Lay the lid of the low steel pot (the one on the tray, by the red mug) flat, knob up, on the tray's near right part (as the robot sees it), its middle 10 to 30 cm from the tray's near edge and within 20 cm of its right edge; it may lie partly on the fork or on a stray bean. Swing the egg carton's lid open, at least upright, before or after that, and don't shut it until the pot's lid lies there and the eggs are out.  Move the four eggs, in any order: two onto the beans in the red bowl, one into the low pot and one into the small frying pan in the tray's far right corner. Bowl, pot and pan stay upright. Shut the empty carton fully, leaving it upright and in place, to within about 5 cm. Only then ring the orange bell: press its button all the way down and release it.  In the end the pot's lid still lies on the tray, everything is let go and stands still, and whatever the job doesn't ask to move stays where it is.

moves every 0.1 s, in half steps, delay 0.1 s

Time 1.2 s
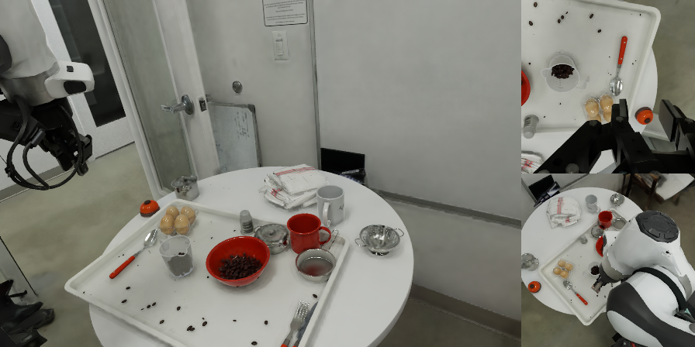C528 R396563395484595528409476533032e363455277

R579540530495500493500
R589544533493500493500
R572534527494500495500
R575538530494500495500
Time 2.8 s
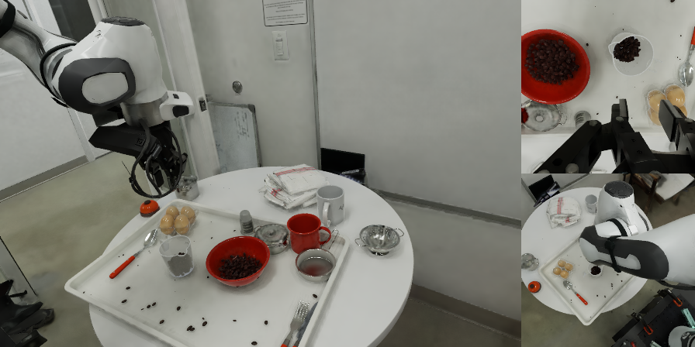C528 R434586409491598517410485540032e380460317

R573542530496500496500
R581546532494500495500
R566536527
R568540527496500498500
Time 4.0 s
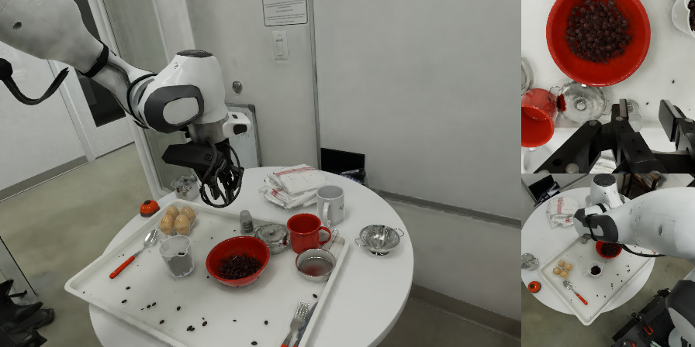C528 R462606419497599510411493545032e395479339

R566546523492500499500
R576552528492502499500
R560540520492502499500
R562548520492502499500
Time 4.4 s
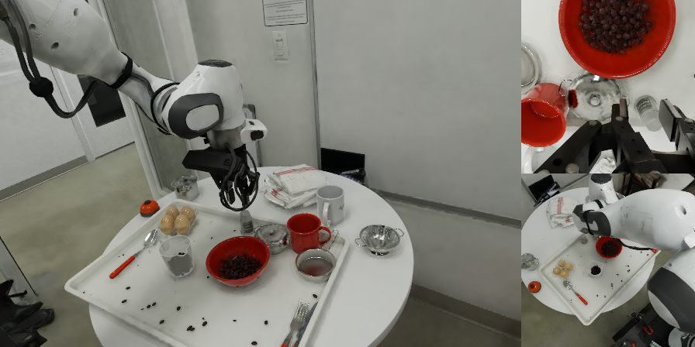C528 R470612422497600508411494546032e399487345

R564552523490502499500
R566554523490504499500
R558544520492504499500
R549544515492504497500
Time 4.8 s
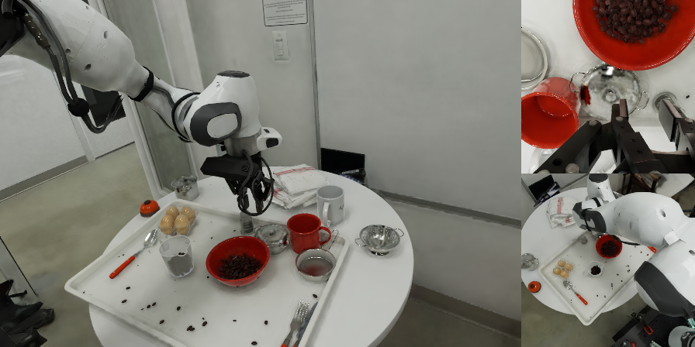C528 R478620425498600505412496547032e404497349

R541540512492504497500
R533536509492502499500
R527532507492502499500
R526526505494502499500
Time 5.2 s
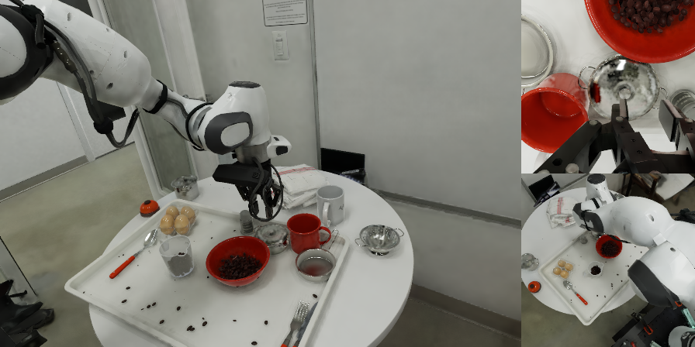C528 R483626427499600503412498547032e407506352

R524520502494504499500
R520516500494504499500
R518512500494502499500
R516512498494502499500
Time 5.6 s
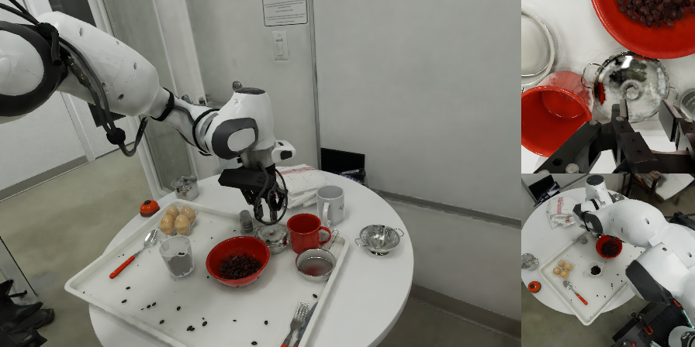C528 R485630429499600502412498548032e409511353

R516512498494502499500
R515508495
R511504495
R509500493
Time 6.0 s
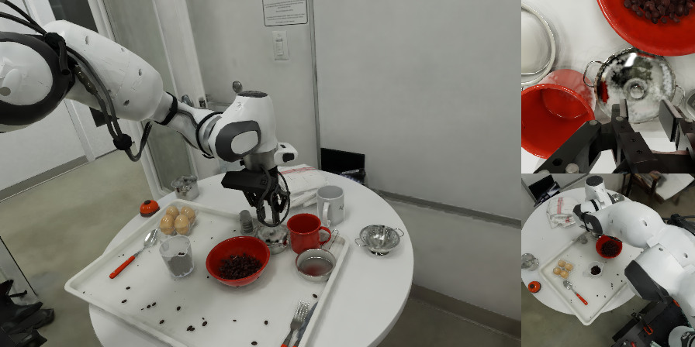C528 R486632429500600502412499548032e410514354

R507496493
R507494493
R505494490
R505496492
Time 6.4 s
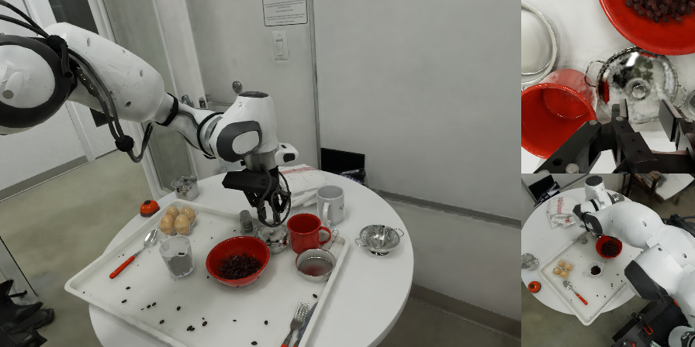C528 R487633429500600501412499548032e410515354

R503498494
hold
hold
hold
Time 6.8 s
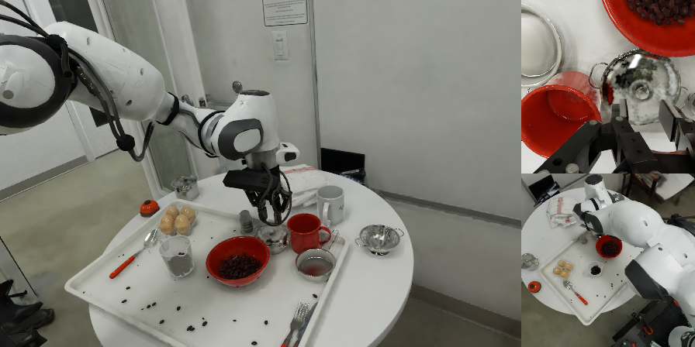C528 R487632428500600500413500549032e410515354

hold
R496518502
R496530502
R494538503
R495540506
R495534510
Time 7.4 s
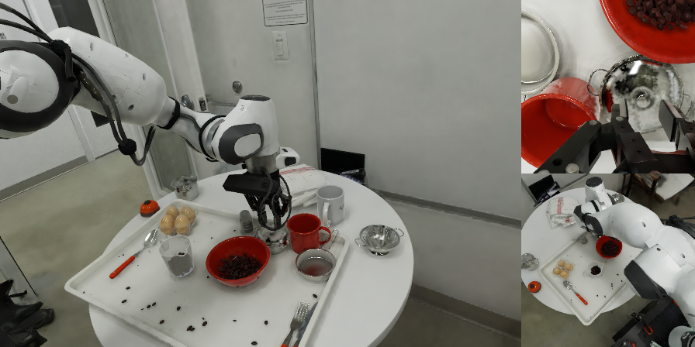C528 R487636427499600498413500549032e411516354

R497528512
R499522514506500497500
R498520516506500497500
R498520516506500497500
